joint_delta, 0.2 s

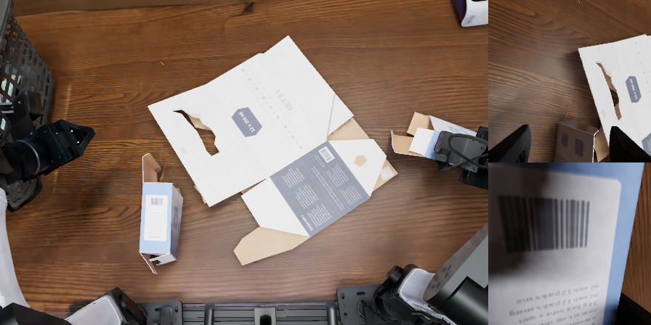R joints -44 84 43 -22 -11 -108, 262 -458 74, 47 -20 -86, 78 -35 51, 59. L joints 26 77 64 -51 34 2, 320 297 204, 57 -35 -74, 10 -87 49, 51. Camera 9 -30 870, 33 4 -94, -7 -99 -7

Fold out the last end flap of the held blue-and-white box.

R484473436568485488494 L500500500500500500499
